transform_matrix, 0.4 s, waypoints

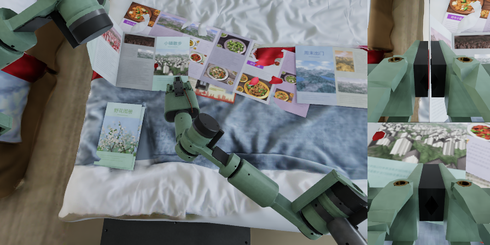R 654 13 19, 80 17 -57, 20 -98 0, 0. L 735 221 253, 52 28 -81, 2 -95 -32, 2. Camera 302 -70 734, 27 7 -96, 7 -100 -6
right matrix: 0.557 0.204 0.805 0.654 0.114 -0.979 0.169 0.013 0.822 -0.002 -0.569 0.019; gripper: 0.000
left matrix: 0.854 0.021 0.520 0.735 -0.148 -0.948 0.282 0.221 0.499 -0.318 -0.806 0.253; gripper: 0.002

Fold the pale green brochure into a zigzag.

right matrix: 0.558 0.203 0.805 0.654 0.113 -0.979 0.168 0.013 0.822 -0.003 -0.569 0.019
left matrix: 0.853 0.022 0.522 0.736 -0.115 -0.967 0.228 0.196 0.509 -0.254 -0.822 0.262; gripper: 0.000
